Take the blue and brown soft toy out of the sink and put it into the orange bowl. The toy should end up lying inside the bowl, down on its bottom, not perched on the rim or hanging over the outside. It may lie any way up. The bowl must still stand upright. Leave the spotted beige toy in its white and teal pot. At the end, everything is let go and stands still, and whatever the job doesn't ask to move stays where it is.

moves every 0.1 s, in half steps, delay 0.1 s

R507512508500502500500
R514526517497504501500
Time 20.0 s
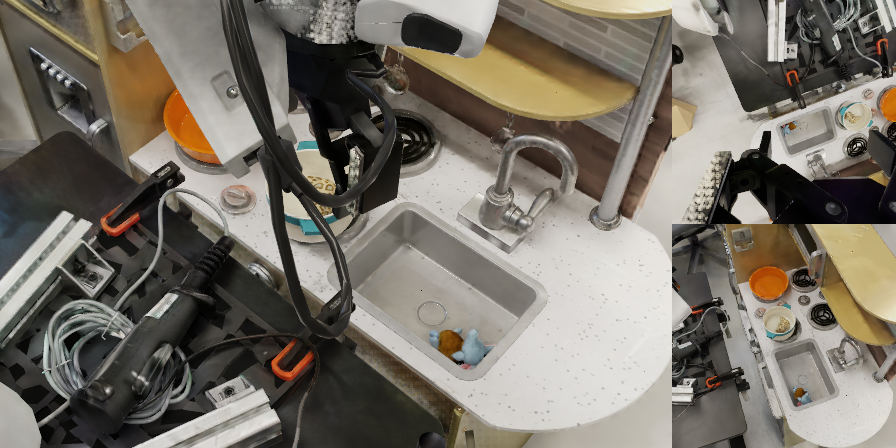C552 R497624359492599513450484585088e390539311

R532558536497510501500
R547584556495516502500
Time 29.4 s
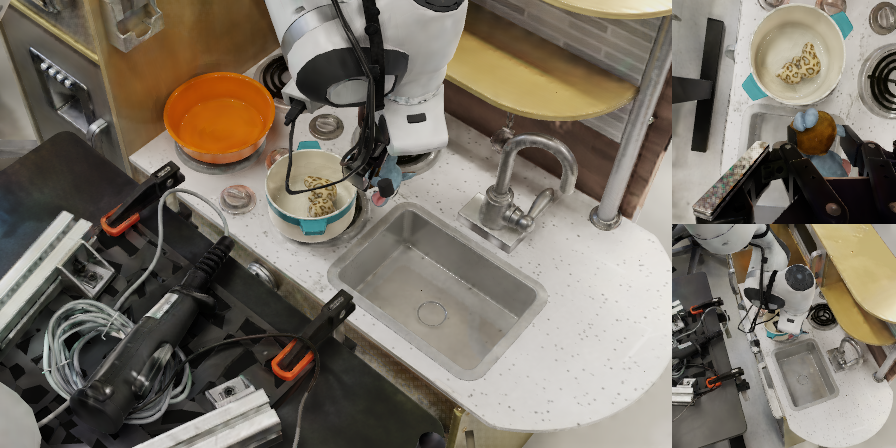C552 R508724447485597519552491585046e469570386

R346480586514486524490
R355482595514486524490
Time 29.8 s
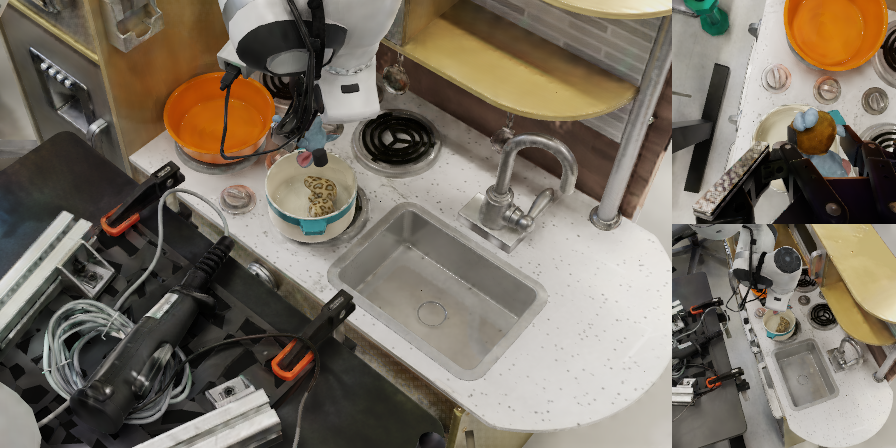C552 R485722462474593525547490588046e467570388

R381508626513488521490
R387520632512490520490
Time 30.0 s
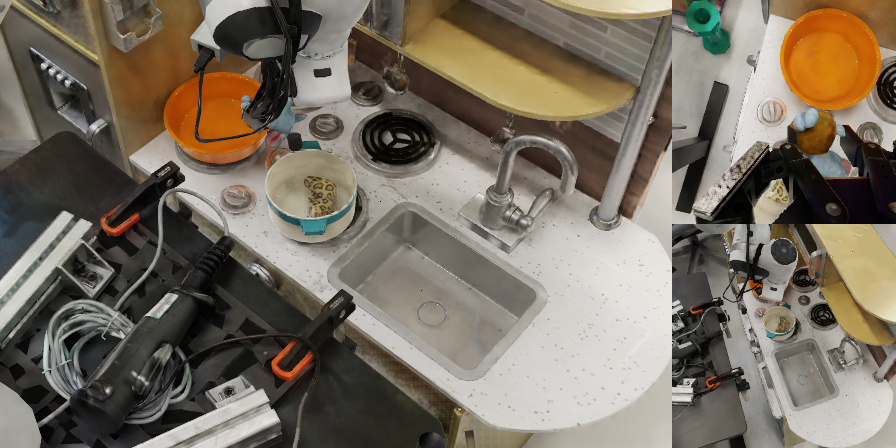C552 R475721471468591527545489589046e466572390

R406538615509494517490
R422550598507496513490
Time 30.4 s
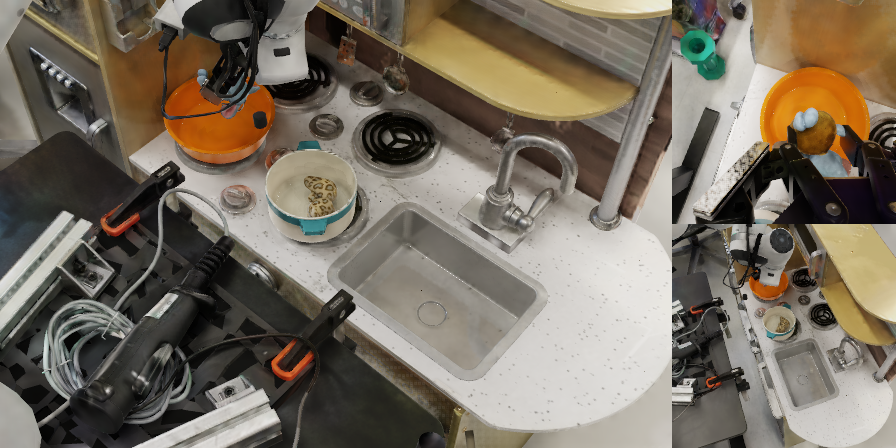C552 R461725485462588529541487590046e464579397

R490528531501504507490
R501512519502504505490
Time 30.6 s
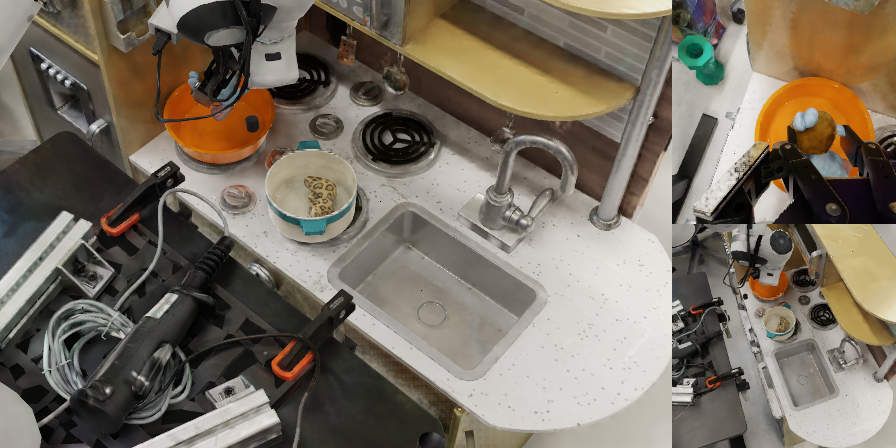C552 R457729489460587530540487591046e463584399

R504498514
R503492511
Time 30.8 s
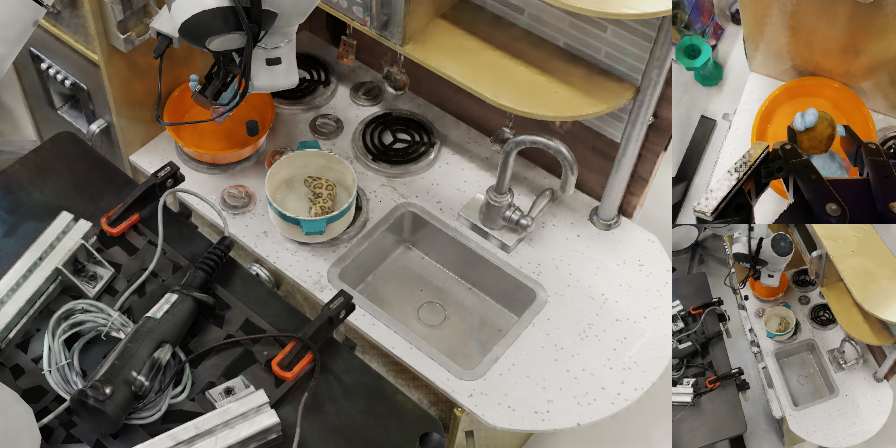C552 R457731490460586530541488591046e464587400

R500490509
R499490506
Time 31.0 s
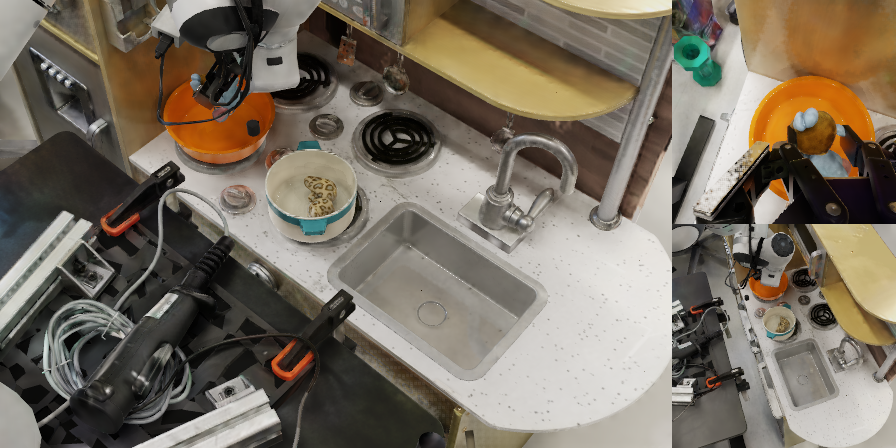C552 R457731490460586530541487590046e464587400

R498492503
R497494501
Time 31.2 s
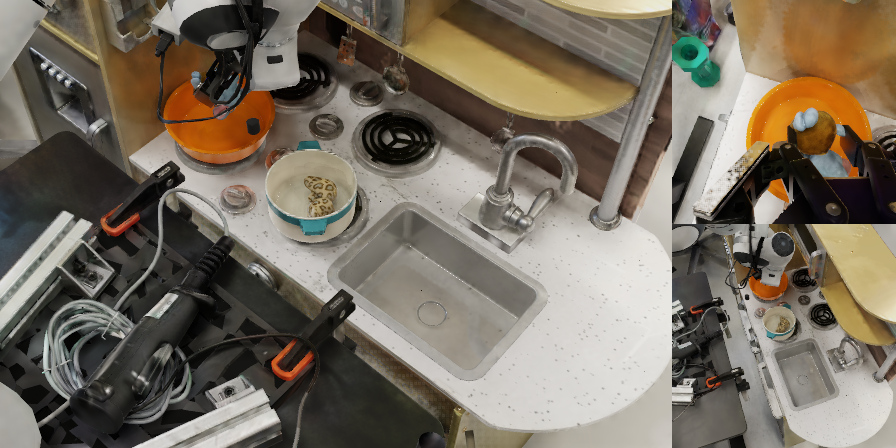C552 R457731491460586531541487590046e464587400

R498496499
hold
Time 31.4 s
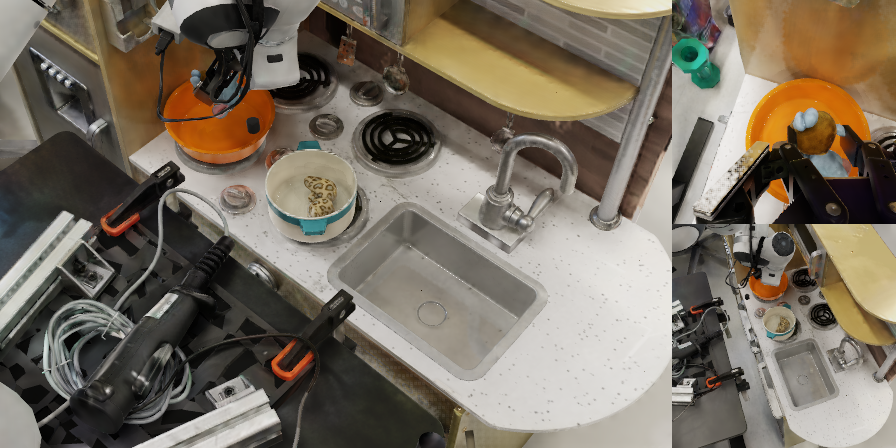C552 R457731491459586531541487590046e464587400

hold
hold
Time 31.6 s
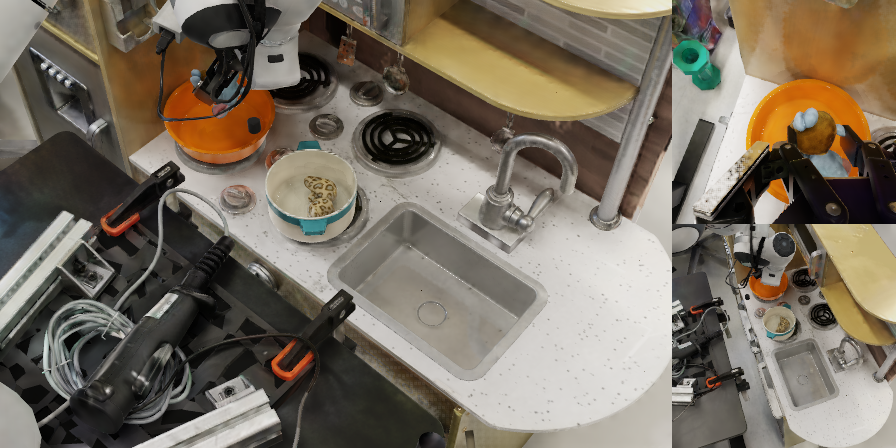C552 R457730491459586531542488590046e464587400

hold
hold
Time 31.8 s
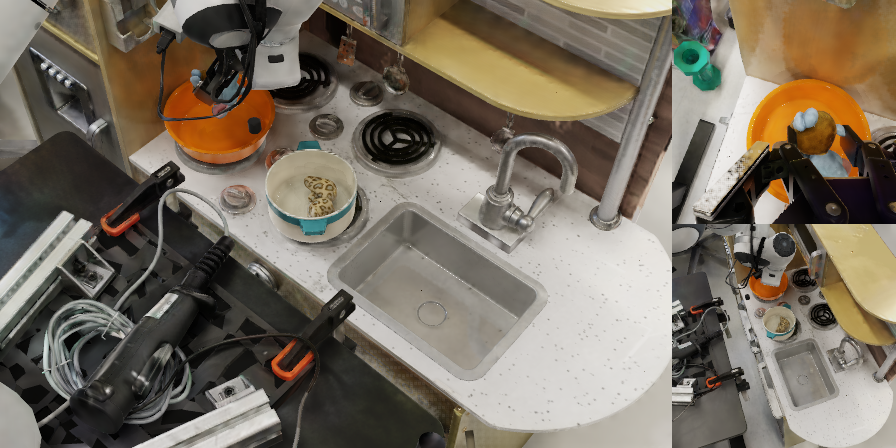C552 R457730491458585531542488590046e464587400

R498516499
R496532500
R496562500
R497588501
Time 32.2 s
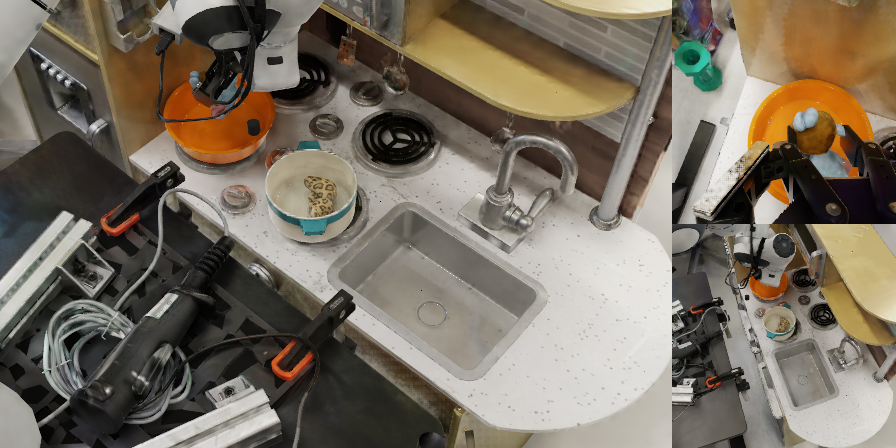C552 R457732491458585531542488590046e464588400

R500592504
R505586507503496495490
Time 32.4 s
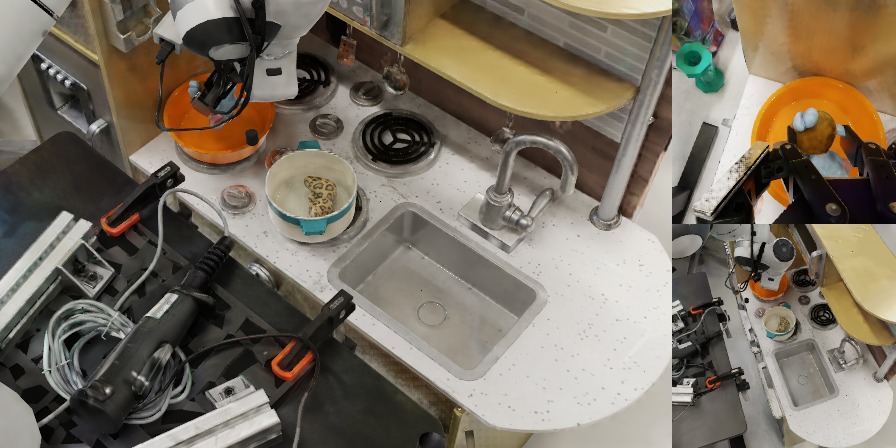C552 R456736490457585530543490590046e465592401

R508566511504496493490
R509546512503496490490
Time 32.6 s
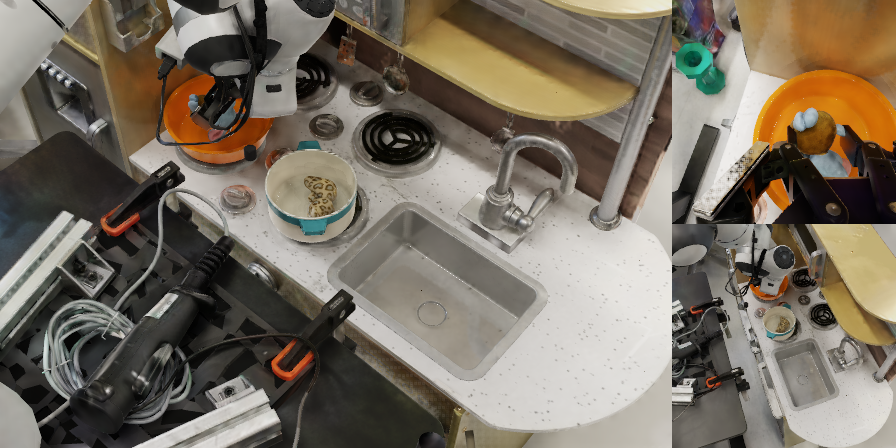C552 R455742490456584530544491589046e466597402

R510528510503494490490
R511518509504494489490
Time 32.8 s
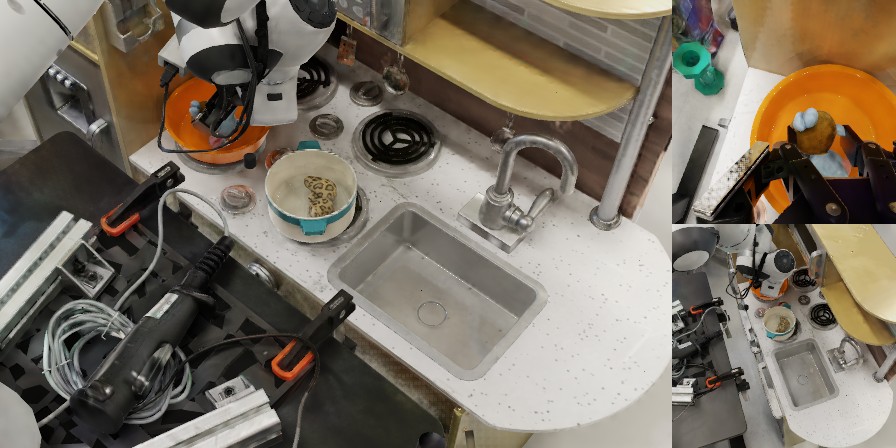C552 R455744490455584530544491589046e466599402

R510514506503494490490
R510512503503494490490
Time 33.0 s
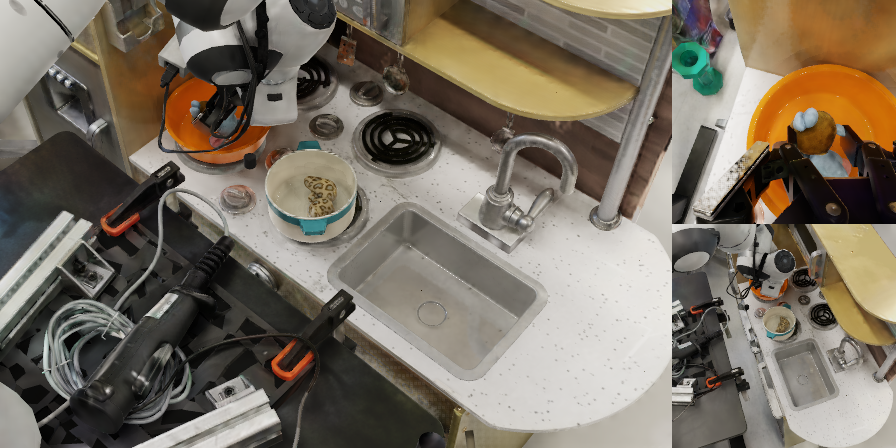C552 R455745491455584531545491589046e466600402

R509514500501494489490
R507514499501494489490
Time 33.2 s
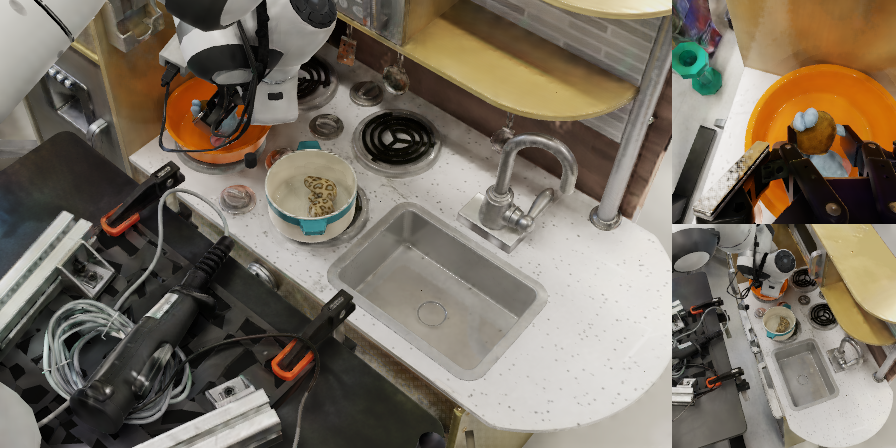C552 R455745491456584531544490589046e466600402

R507514499500494491490
R504510500501496494490
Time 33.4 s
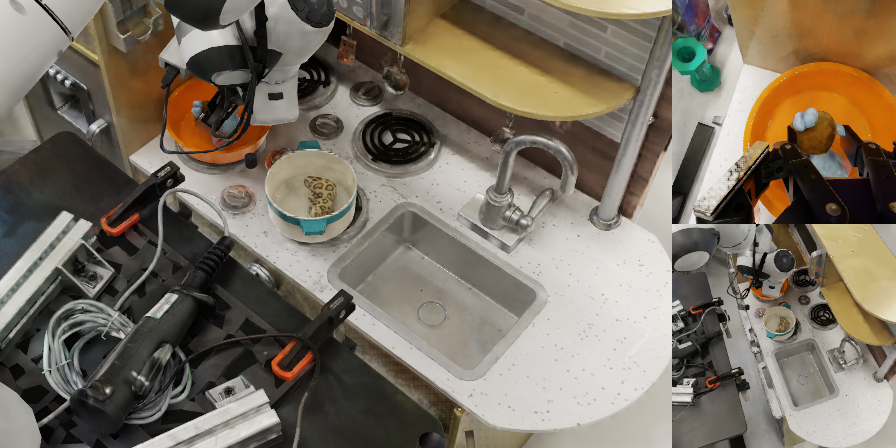C552 R456745491457585531544490589046e466600403

R504506500
R504502500
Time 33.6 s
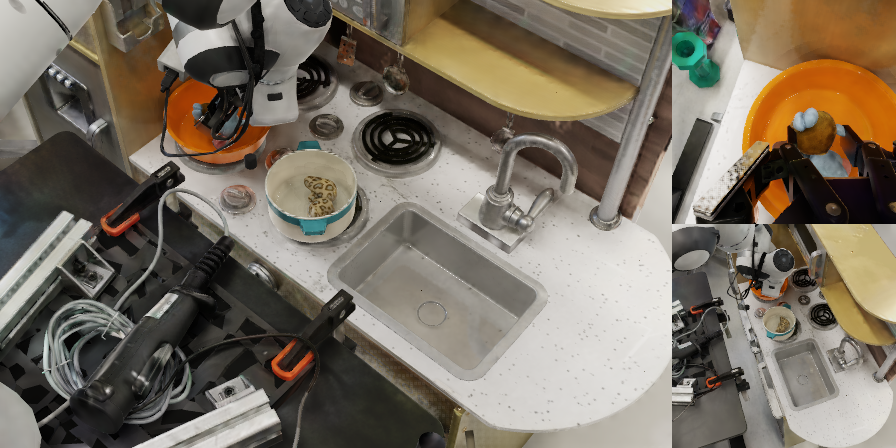C552 R456746491458586530542488590046e465601403

hold
hold
